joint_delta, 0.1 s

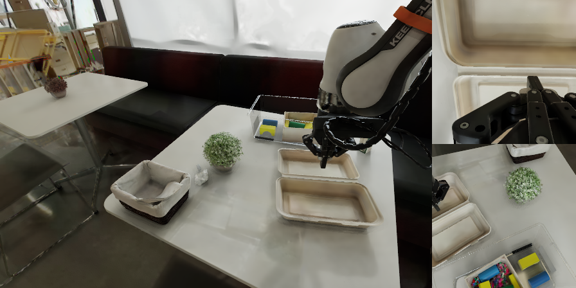R joints 9 0 -22 -156 -1 157 49, 390 -90 97, 0 0 -100, 88 47 0, 0. Camera 270 464 523, 56 -61 -56, -77 -64 -8

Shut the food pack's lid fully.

R502520502504517513488501
